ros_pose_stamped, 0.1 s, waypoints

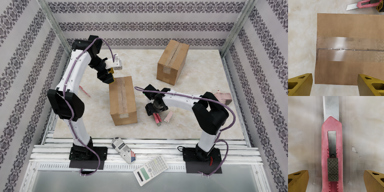R 251 -64 30, 20 7 -98, 37 -93 1, 65. L 353 176 228, 7 -41 -91, -98 -20 1, 51. Camera -173 -6 934, 50 1 -87, 1 -100 -1
right_pose: {position: {x: 0.2515, y: -0.0638, z: 0.0304}, orientation: {x: -0.976, y: -0.190, z: -0.105, w: 0.013}}
right_gripper: {position: 0.0654}
left_pose: {position: {x: 0.3531, y: 0.1758, z: 0.2282}, orientation: {x: 0.757, y: -0.618, z: 0.161, w: 0.141}}
left_gripper: {position: 0.0511}

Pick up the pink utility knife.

right_pose: {position: {x: 0.2536, y: -0.0599, z: 0.0253}, orientation: {x: -0.974, y: -0.184, z: -0.127, w: 0.031}}
right_gripper: {position: 0.0648}
left_pose: {position: {x: 0.3531, y: 0.1758, z: 0.2282}, orientation: {x: 0.759, y: -0.615, z: 0.161, w: 0.141}}
left_gripper: {position: 0.0522}
